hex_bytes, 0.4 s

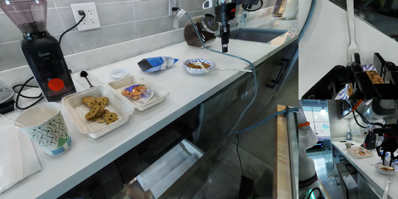R 320 199 655, 19 98 -6, -36 1 -93, 25. Camera 303, -4 56 83, 100 8 0

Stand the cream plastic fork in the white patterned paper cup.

84678D8A77FD81D7BDB01
